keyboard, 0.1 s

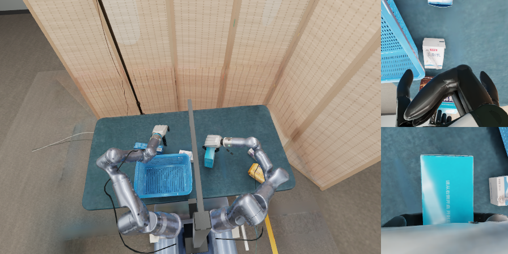R 127 1140 588, -4 97 -25, -96 3 27, 49, tips -20 92 119, -34 133 136, -35 78 86, -46 79 69, -62 78 62. L -162 1091 650, 49 87 -5, 9 1 100, 99, tips 27 72 135, 37 157 132, 37 79 83, 48 81 66, 63 81 57. Camera 1277, -1 83 56, 100 1 0

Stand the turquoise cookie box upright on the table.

R> f3 s1 x49 L> r1
